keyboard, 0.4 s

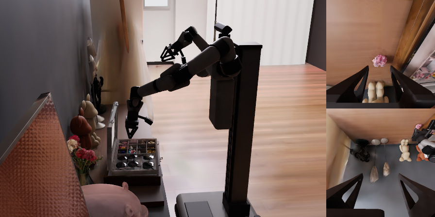R -2 439 2063, -78 62 -8, 8 -2 -100, 89. L -176 784 1732, -15 98 -13, 11 -11 -99, 55. Camera 838, 0 34 94, 100 0 0

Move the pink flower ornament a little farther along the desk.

L> f7 s2 z2
